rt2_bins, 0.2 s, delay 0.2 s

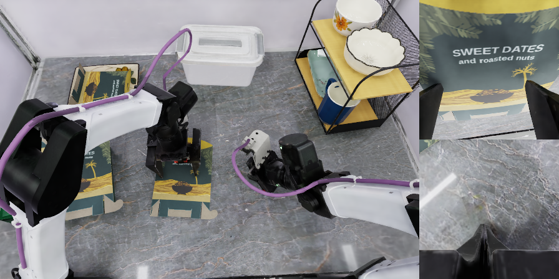R 277 -110 19, 46 61 -64, 79 -61 0, 0. L 290 81 21, -4 -9 -99, 1 -100 9, 84. Camera -2 -8 707, 49 1 -87, 0 -100 -1

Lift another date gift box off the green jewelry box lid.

0 128 128 128 128 128 128 255 128 136 126 125 128 128 1
